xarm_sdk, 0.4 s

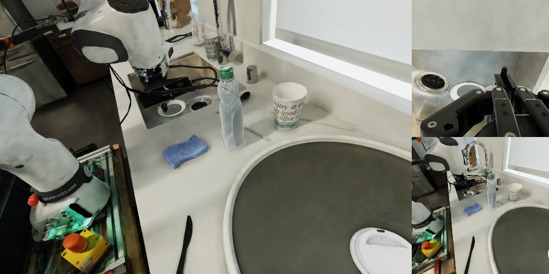R 330 114 59, 0 40 -92, -100 1 0, 9. Camera 283 -482 415, 20 71 -67, 89 -41 -18
arm.set_servo_cartesian([329.9, 114.2, 59.1, -180.0, 23.4, -90.6])
arm.set_gripper_position(86)

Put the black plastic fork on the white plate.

arm.set_servo_cartesian([357.6, 182.7, 21.8, -180.2, 24.2, -88.7])
arm.set_gripper_position(3)
